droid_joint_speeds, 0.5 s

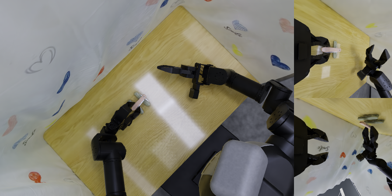R joints -3 -29 18 -71 88 -14 -55, 492 -192 172, 74 58 34, -45 5 89, 45. L joints -53 31 -76 -68 27 12 -48, 477 9 38, -1 -71 -71, -100 -1 2, 25. Camera 359 62 1412, 7 -9 -99, -76 -65 0

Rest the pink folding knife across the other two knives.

[-0.01, 0.01, -0.01, 0.01, 0.00, 0.02, 0.00, 0.50, 0.02, -0.02, -0.01, 0.06, -0.04, -0.07, 0.03, 0.96]
